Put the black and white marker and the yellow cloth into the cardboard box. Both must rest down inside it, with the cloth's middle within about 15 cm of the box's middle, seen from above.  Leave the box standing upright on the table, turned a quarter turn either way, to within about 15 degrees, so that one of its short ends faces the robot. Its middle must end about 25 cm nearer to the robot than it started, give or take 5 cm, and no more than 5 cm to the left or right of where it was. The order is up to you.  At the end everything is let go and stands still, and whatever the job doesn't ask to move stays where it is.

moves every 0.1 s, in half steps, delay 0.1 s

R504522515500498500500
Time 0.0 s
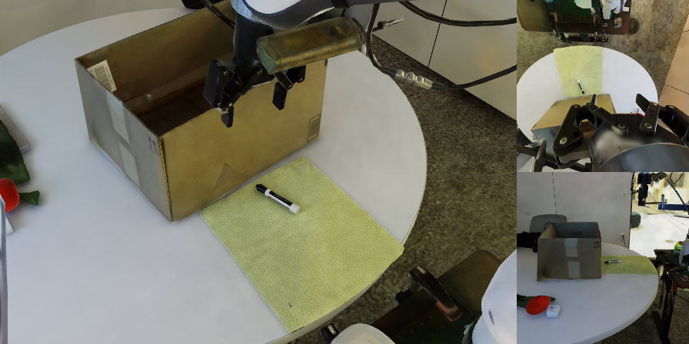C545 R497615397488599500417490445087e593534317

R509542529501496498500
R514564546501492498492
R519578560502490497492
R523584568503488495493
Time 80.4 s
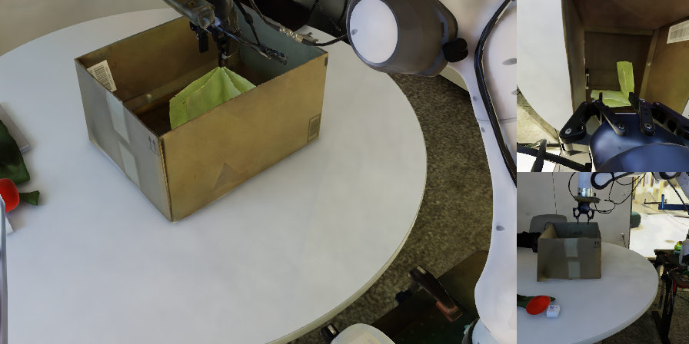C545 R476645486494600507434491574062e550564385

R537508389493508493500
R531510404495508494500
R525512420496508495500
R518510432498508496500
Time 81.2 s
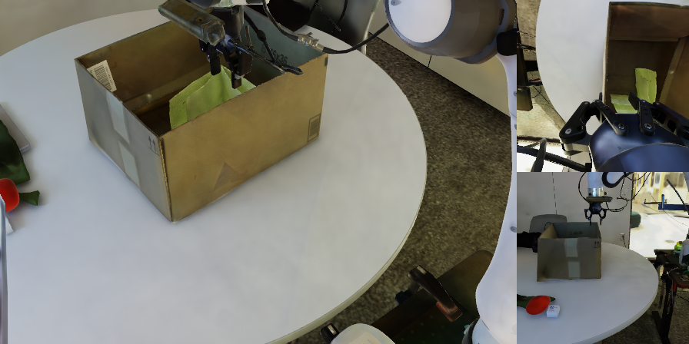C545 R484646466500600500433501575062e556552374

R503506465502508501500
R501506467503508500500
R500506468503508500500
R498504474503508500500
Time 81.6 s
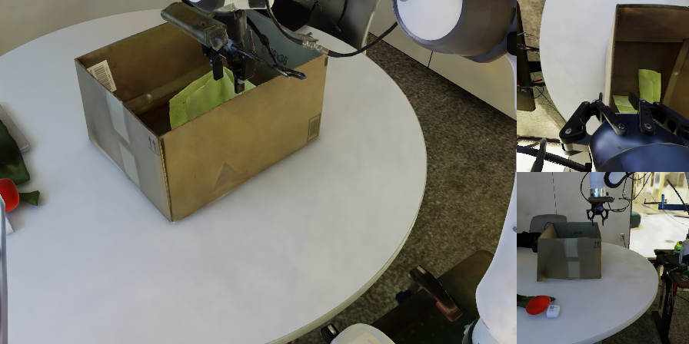C545 R485647463501600499433501575062e557550373

R497502480503508500500
R496502485503508500500
R495502487503508500500
R494502488503508500500
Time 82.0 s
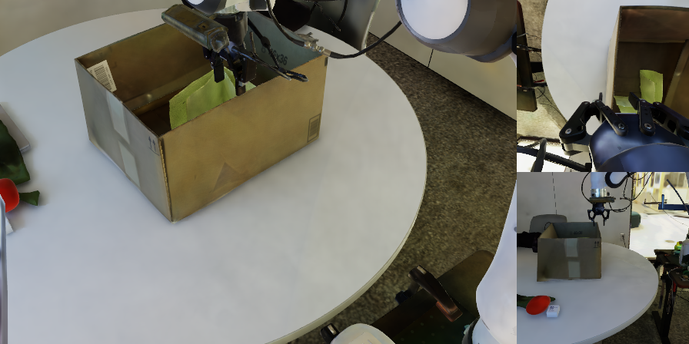C545 R486647462501600498434502575062e557549372

R494502488503508500500
R494502488504506501500
R497500493
hold
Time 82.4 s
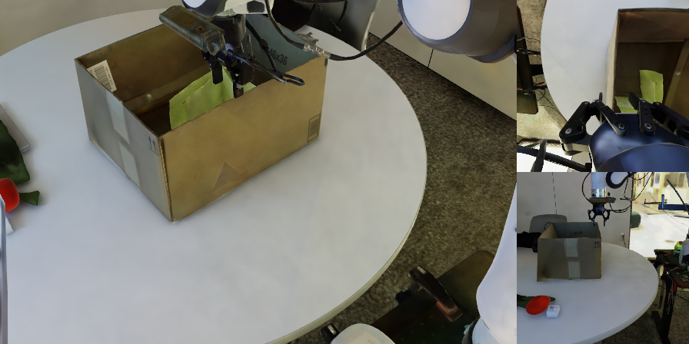C545 R484647461500600499436501577062e557549371

R504500501
R505500503
R504502505
R503502507
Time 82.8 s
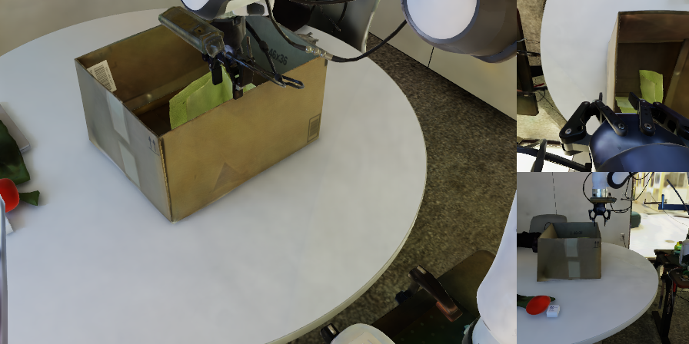C545 R484647460500600500436500577062e558548370

R503502507
R503500507
R501500506
R501500506
hold
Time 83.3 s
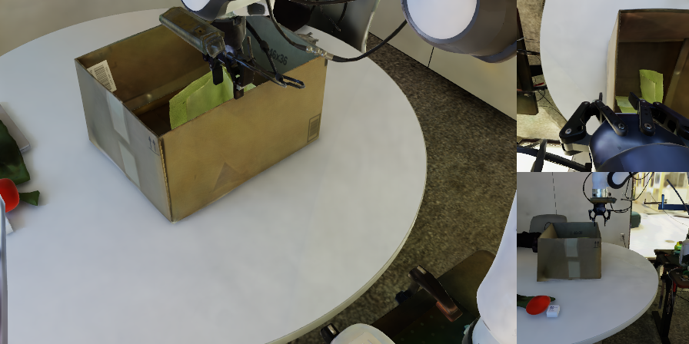C545 R485647460501600500436500577062e557548370

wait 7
R498530503
R499562502
R499588502
R501604498
R502580497498500499460
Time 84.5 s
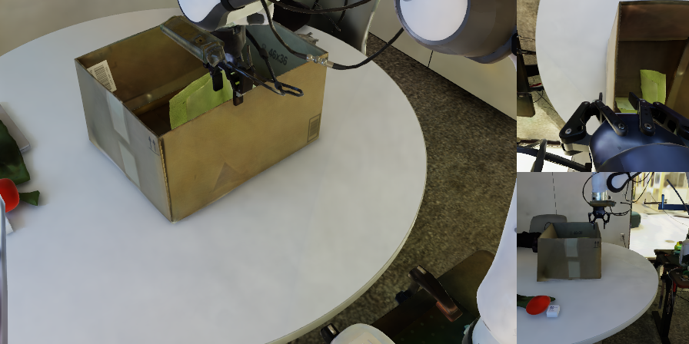C545 R484654461500600501436500577062e556550372

R503548495498500499460
R503518495500500500460
R503500495500500500460
R503496495500500500462
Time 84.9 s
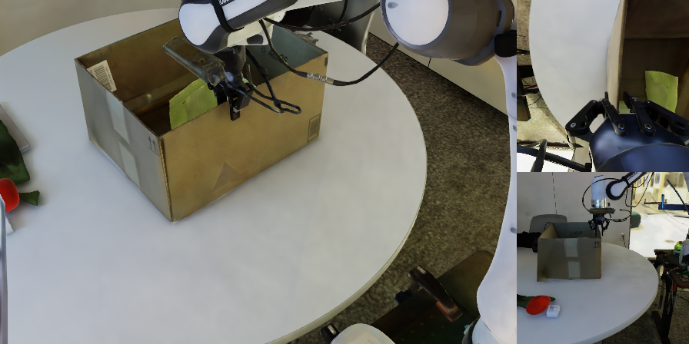C545 R484662461501600500436501577033e555552375

R503498495500500500472
R503498495500500500482
R503498495500500500493
R503498495500500500493
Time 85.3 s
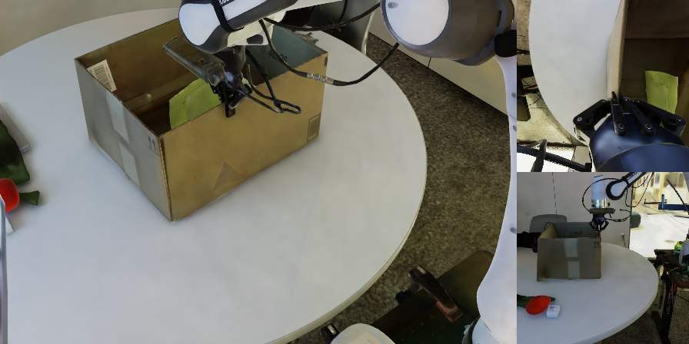C545 R484662461501600500436501577007e555552375

R503498495500500500493
R503496495
R503498495
R503498495
R503498495
R503480495
R503462495
R509452494500496500493
R516444492500494500493
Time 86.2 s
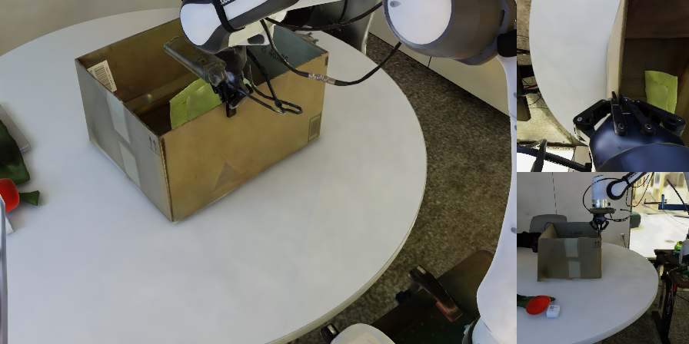C545 R485661461501600500436500577007e555552374

R532452486500486500493
R547464482498480499493
R564474479497472500493
R575478480499466502493
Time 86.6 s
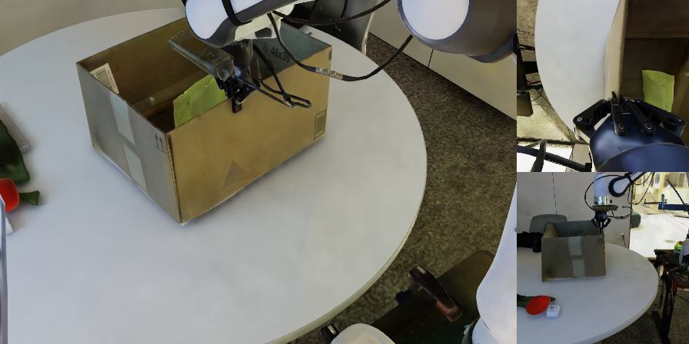C545 R489658459501600500433501574007e558549371

R585480480499458502493
R591482476500454503493
R565482480500462503493
R566482483502460504493
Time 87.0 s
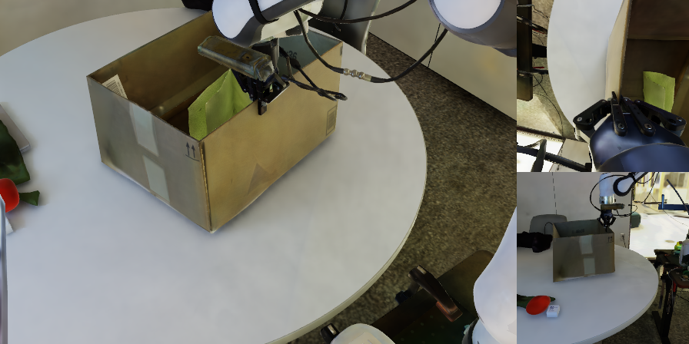C545 R502657457503600499422503562007e563544367

R568482487501454506493
R548482495503462507493
R554480499503458507493
R557480503503456507493
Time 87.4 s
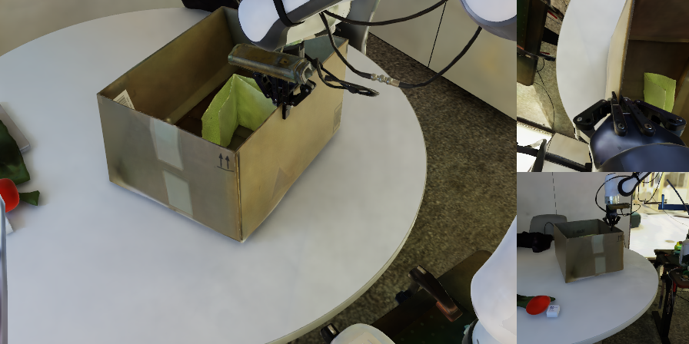C545 R515658454503600499412503547008e569541362

R561480507503448507493
R566480510503444507493
R563480515503444507493
R559480517501442506493
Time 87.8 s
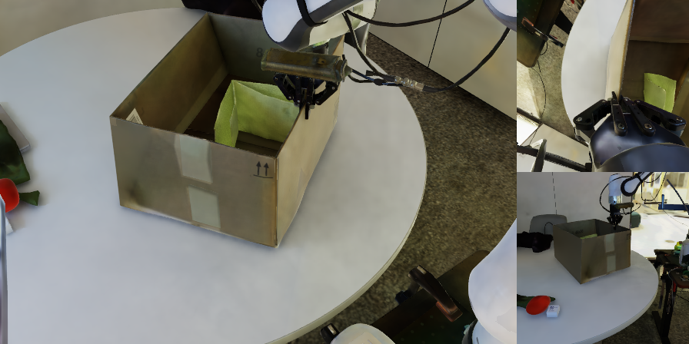C545 R526658454503600499404503526008e572539360

R553482523501442506493
R548482526501442506493
R540484530501442506493
R537484534501442506493
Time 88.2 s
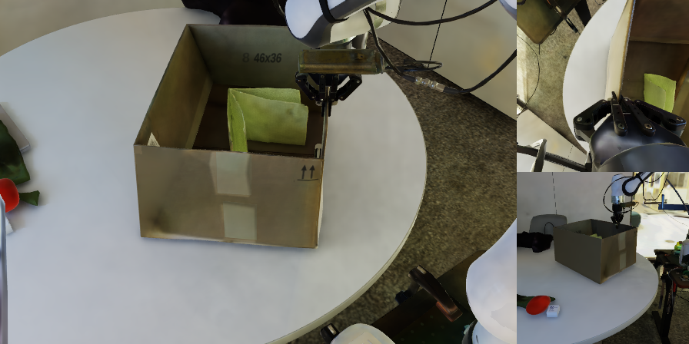C545 R535658456503600499400503505008e575538359

R529484538501442506493
R526484540501442506493
R519486545501442506493
R513486551501442506493
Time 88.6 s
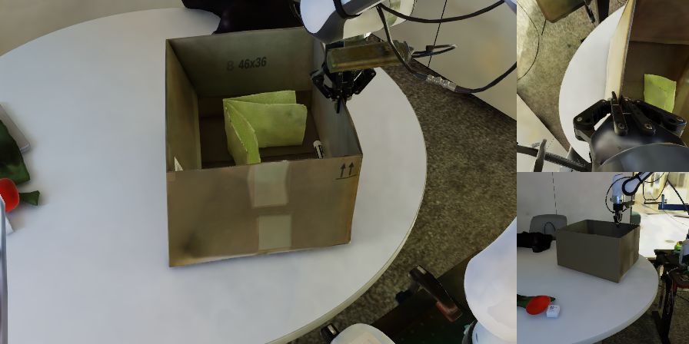C545 R542658459503600500402503480008e576538359

R502486546501456506493
R494488550501458506493
R489488554499462504493
R488490555499464504493
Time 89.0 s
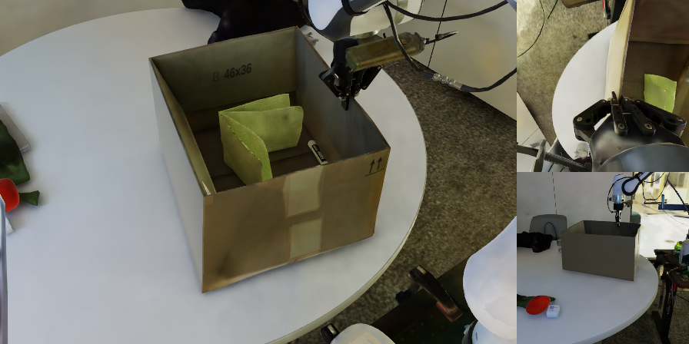C545 R545658461503600500408503461008e577538360

R488490555499466504493
R486490554498468506493
R486490551498468506493
R485490548498468506493
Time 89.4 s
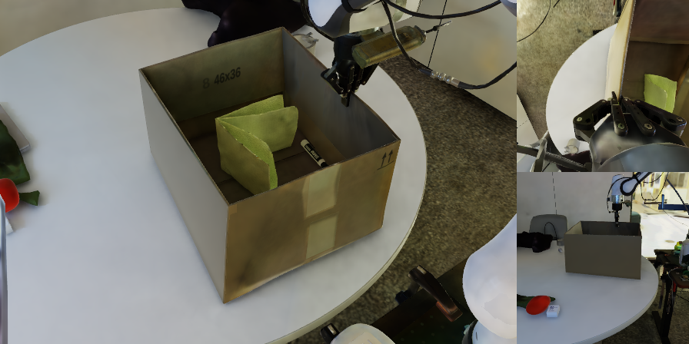C545 R546658465502600501414503449008e576539362

R484490547498470506493
R481490541497476505493
R480490535497482505493
R481490531497486505493
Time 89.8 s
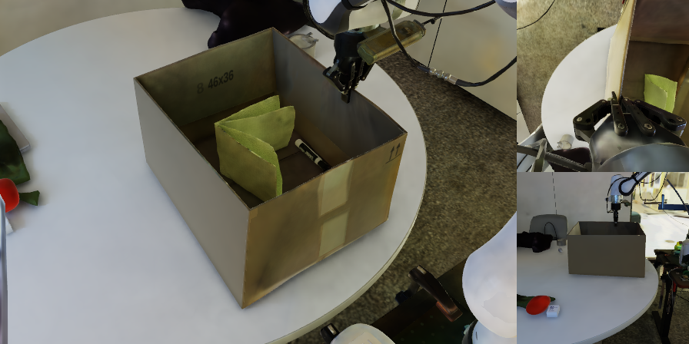C545 R546658468502600502420503441008e576540364

R482488526497490505493
R483488525497490505493
R484488523497490505493
R485488521497492505493
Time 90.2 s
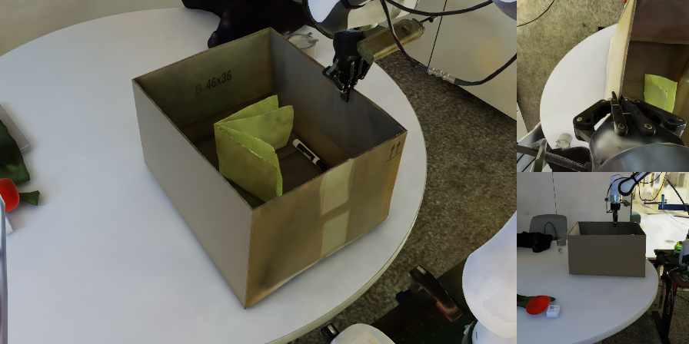C545 R546658469502600501421502439008e576541365

R486488517498496503493
R488488514
R491490509
R496492502
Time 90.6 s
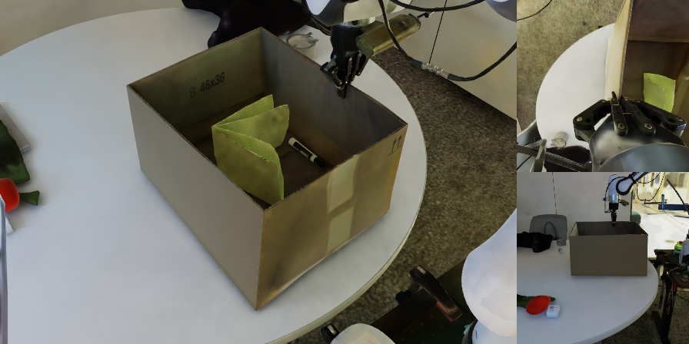C545 R544657471501600500423501436008e576542367

R498496499
R501498496
R501500496
R501500496
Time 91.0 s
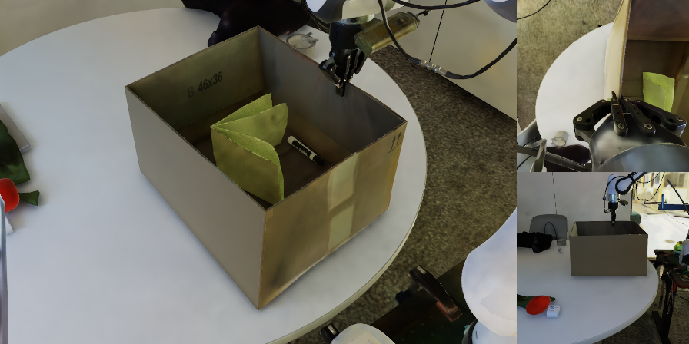C545 R544657472500600500423500436008e575542368

R501508496
R502518497
R502524497
R502528497
R502526497
R501522498
R500516500503500500540
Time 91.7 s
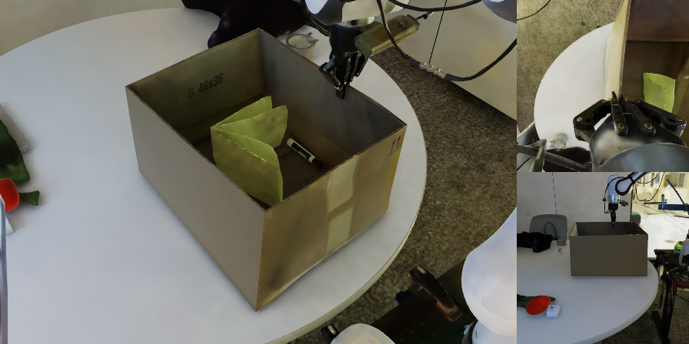C545 R544659471500600499422499437008e575542368

R500514500504500501540
R500514500504500501540
R500512500504500501540
R503514500503500500531
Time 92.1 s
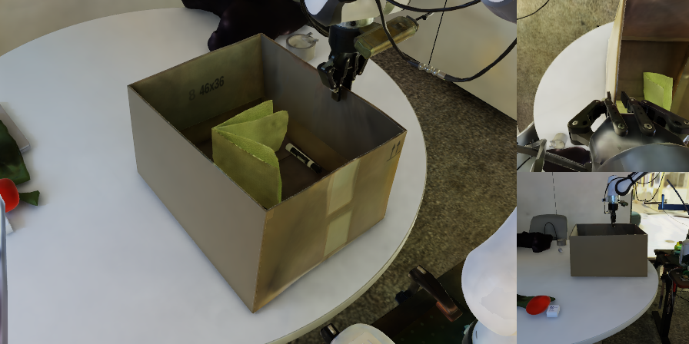C545 R543659471500600499422499437034e575542369

R505512496501500498522
R504508498501500498512
R504504501
hold
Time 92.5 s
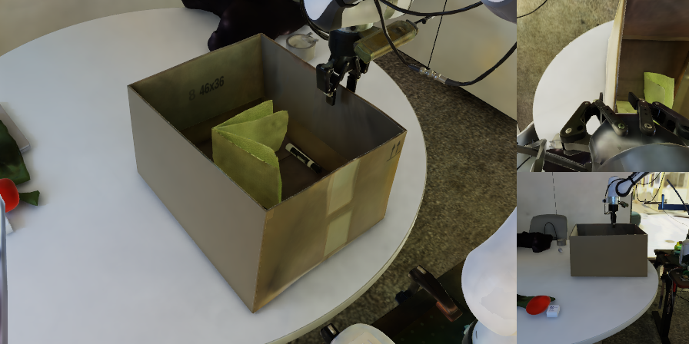C545 R543660471500600500423500437060e575542368

R503498502
R503498502
R503498502
R503498502
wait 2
R502478501
R502460501
R500424500
R500398497
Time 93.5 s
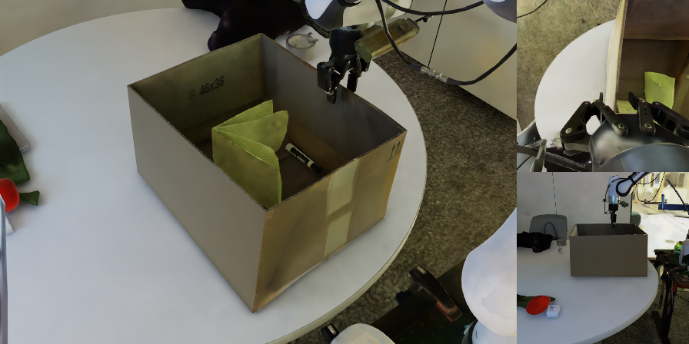C545 R544659472499600501422500437060e576542367

R502378494
R503370492
R503386492
R500406493
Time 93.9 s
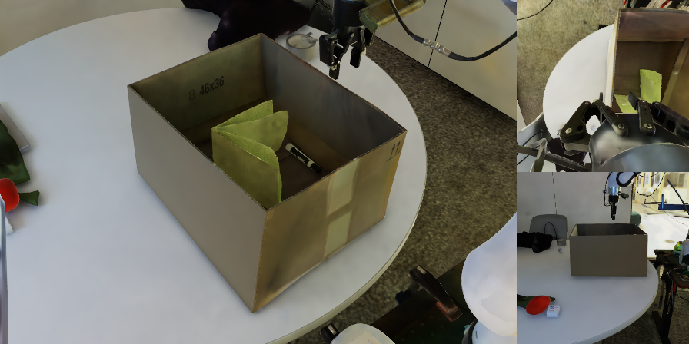C545 R544642472499600502422501437060e577539362

R500444493
R499474494
R499492494494500498500
R499500494494500498500
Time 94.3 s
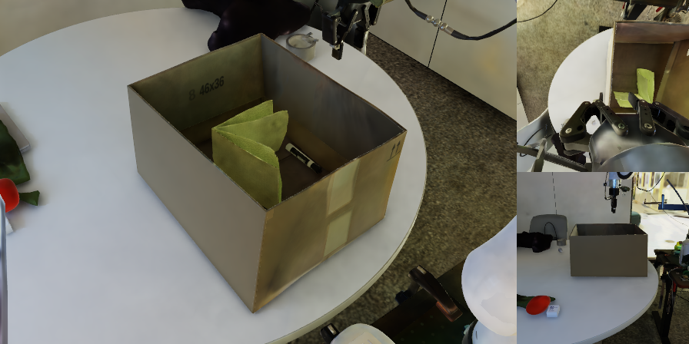C545 R544633472499600503422501437060e578538358

R498500496494500498500
R498500496
hold
hold
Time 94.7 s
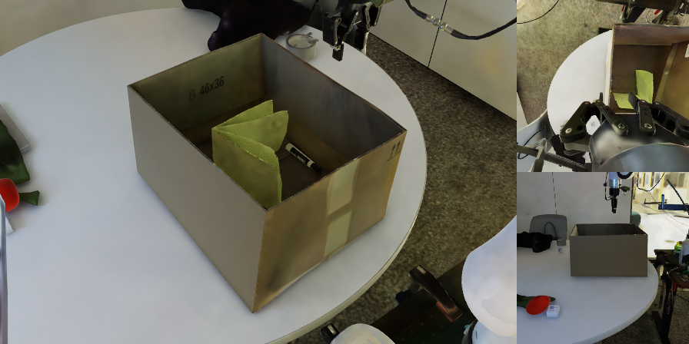C545 R544633471500600501423501437060e578538359

R498500506
R499502504
R499502504
hold
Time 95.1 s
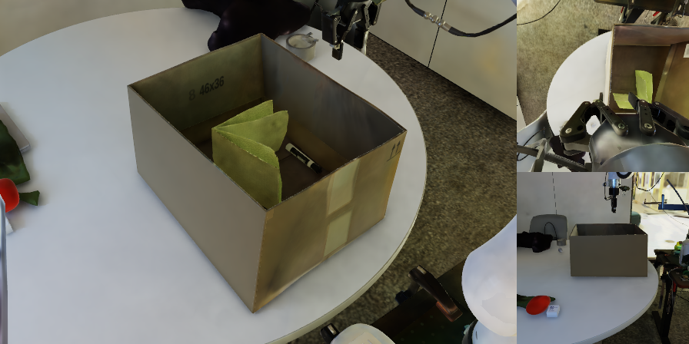C545 R544633471500600500423500437060e578538359

hold
hold
hold
hold
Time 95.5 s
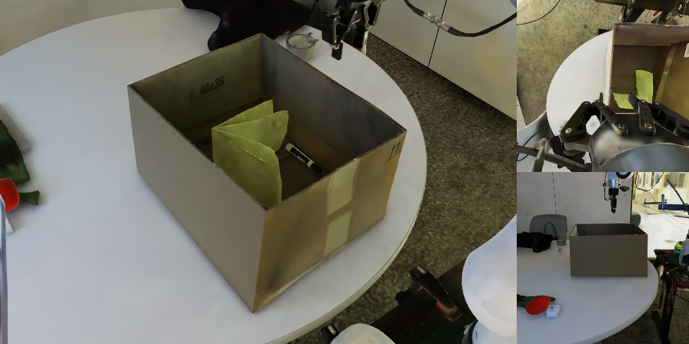C545 R544633472500600500423500437060e577538360

hold
hold
hold
hold
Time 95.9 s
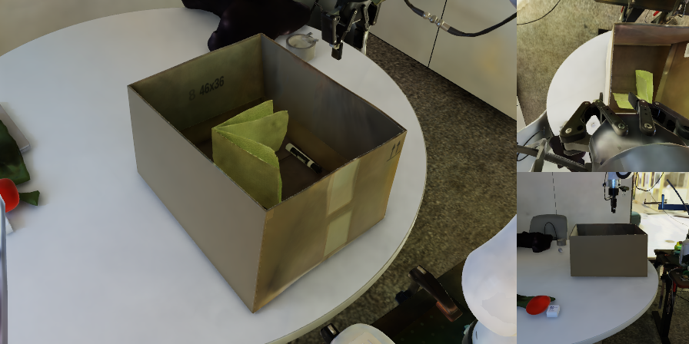C545 R544633472500600500423500437060e577538360

hold
hold
hold
hold
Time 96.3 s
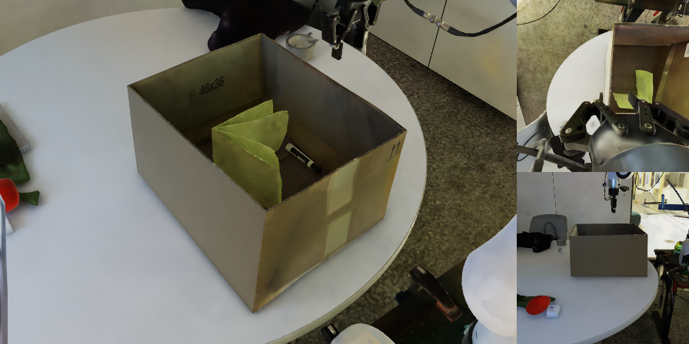C545 R544633472500600500423500437060e577538360

hold
hold
hold
hold
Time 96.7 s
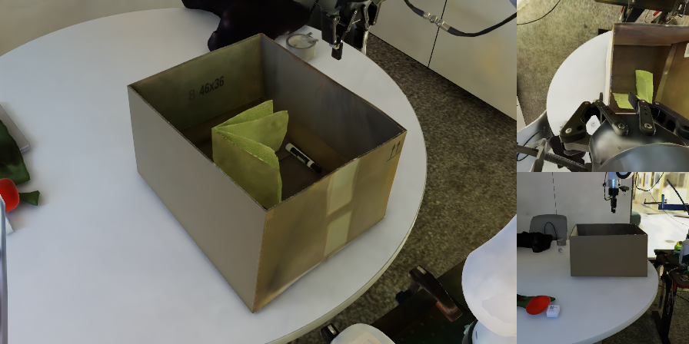C545 R544633472500600500423500437060e577538360

done
